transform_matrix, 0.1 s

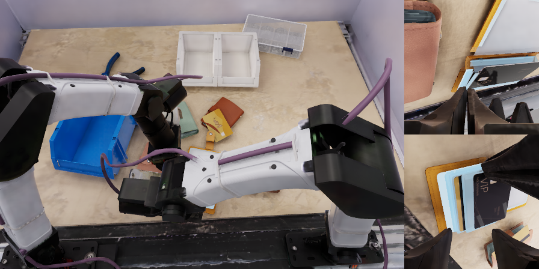R 125 -17 53, 48 -2 -88, 85 -24 47, 46. L 182 34 37, -19 -29 -94, 5 -96 29, 0. Camera -119 -15 702, 53 -2 -85, -4 -100 0
right matrix: 0.218 0.848 0.483 0.125 0.971 -0.240 -0.016 -0.017 0.102 0.473 -0.875 0.053; gripper: 0.046
left matrix: 0.981 0.045 -0.187 0.182 -0.012 -0.956 -0.294 0.034 -0.192 0.291 -0.937 0.037; gripper: 0.000

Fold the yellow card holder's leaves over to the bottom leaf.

right matrix: 0.234 0.831 0.505 0.128 0.968 -0.249 -0.038 -0.019 0.094 0.498 -0.862 0.059; gripper: 0.047
left matrix: 0.998 -0.019 -0.065 0.212 -0.043 -0.917 -0.397 0.005 -0.052 0.399 -0.915 0.053
